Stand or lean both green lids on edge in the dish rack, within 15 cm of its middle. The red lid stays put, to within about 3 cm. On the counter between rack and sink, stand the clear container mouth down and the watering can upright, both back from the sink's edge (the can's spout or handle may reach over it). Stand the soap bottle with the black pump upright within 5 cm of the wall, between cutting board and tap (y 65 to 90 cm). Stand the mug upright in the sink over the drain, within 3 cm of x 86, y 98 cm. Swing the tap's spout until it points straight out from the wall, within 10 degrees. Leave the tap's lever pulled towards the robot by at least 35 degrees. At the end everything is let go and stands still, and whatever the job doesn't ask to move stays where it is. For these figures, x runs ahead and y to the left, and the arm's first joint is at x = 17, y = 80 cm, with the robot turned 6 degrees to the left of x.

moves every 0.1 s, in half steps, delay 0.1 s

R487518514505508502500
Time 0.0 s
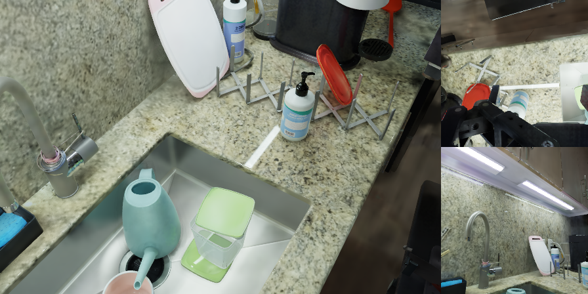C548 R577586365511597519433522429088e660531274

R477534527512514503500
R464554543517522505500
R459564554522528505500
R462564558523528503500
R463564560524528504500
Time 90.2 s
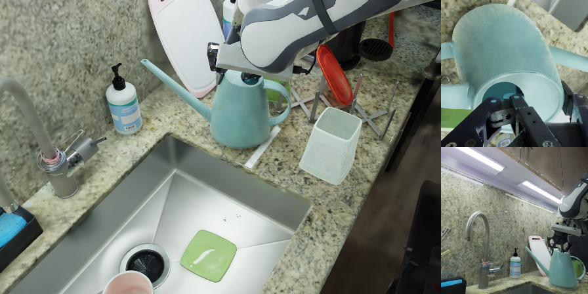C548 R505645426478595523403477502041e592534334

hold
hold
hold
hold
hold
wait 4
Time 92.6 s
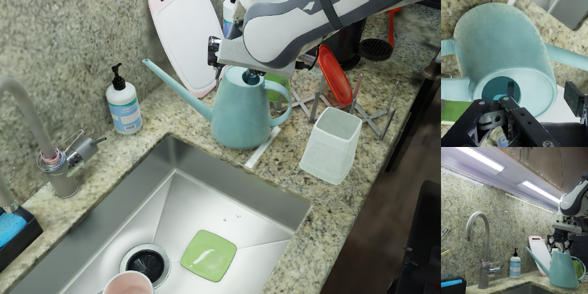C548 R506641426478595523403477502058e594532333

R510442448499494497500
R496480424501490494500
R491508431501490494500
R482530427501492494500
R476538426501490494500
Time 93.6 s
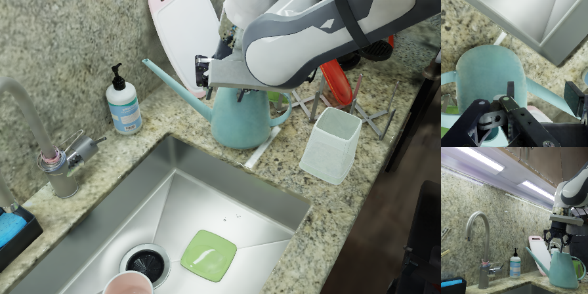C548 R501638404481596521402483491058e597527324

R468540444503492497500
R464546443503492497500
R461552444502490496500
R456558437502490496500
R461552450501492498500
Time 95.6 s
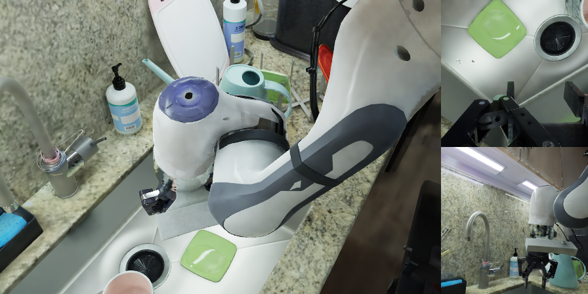C548 R480668357489598518406495466058e578536319

R452556451503490497500
R450560450502492496500
R450562450502490496500
R448566444502490496500
R455558454502492496500
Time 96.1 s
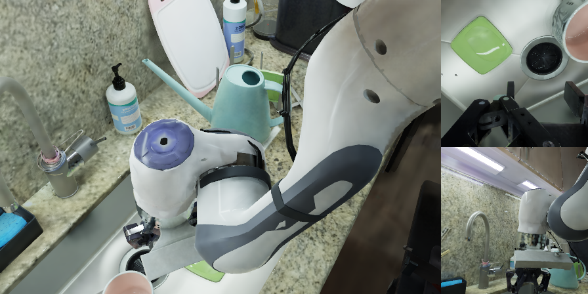C548 R474676345490598518408498460058e572541317

R459560460502494496500
R463556469503494497500
R467554475503494497500
R470550478
R473544482
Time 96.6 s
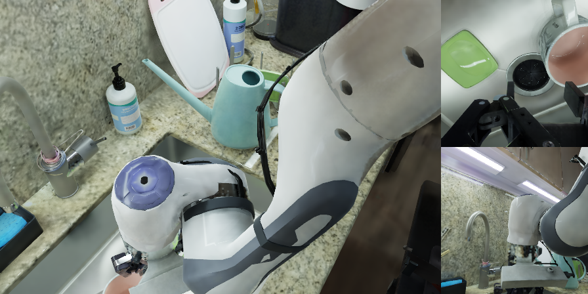C548 R470683337491598518410499456058e566546315

R475538487503498499500
R479536493
R482536496
R484536497
R484538497503498499500
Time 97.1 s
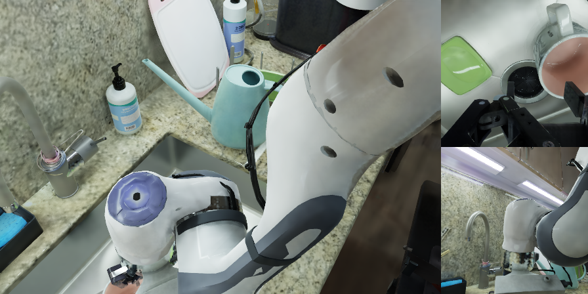C548 R468687335491598517411500455058e563549314

R484536497
R483530499
R485524500
R485520500
R487518501
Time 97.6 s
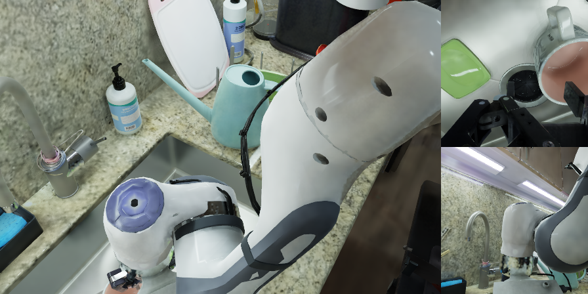C548 R468689334492598517411501455058e562551314

R487518501
R488518501
R490514502
R494508504
R497502503
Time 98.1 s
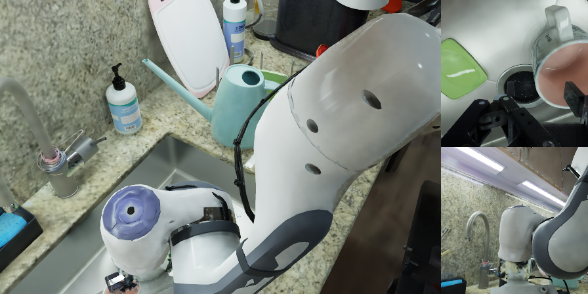C548 R466692334492598518411501454058e560553314

hold
R502496501
R503496499
R503496499
R503498499
R503498499
R503498499
R503498499
R503498499
R503498499
R503498499
R503498499
R503498499
R503498499
R503498499
R503498499
R502514501
R502528501
R501536503
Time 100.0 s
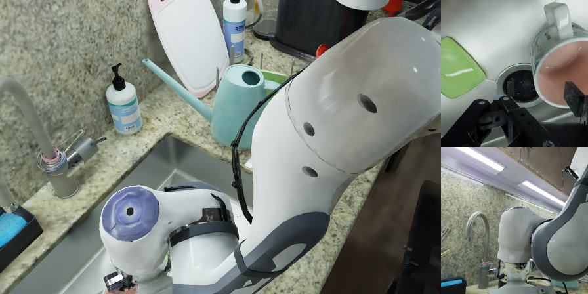C548 R466692334491598519411501454058e560554314

R499544502
R497546503
R494542504
R492538503
R489532504
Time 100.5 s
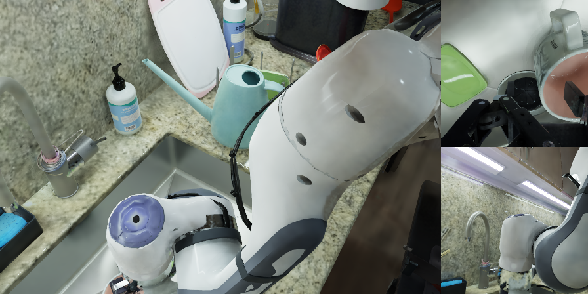C548 R467697334492598518411501454058e558556314

R489530504
R491532505
R489528504
R489524504
R487518505
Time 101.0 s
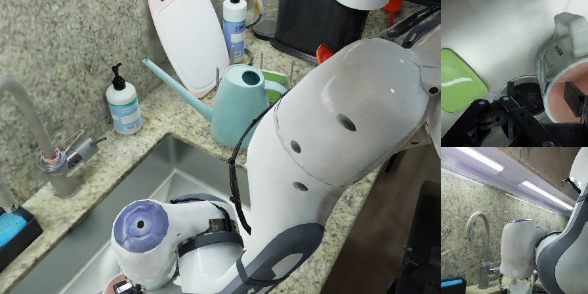C548 R468701334492598518411501454058e557558314

R487514505501500503460
R487514505501500503460
R487514505501500503460
R489514504502500501460
R490510502502500501466
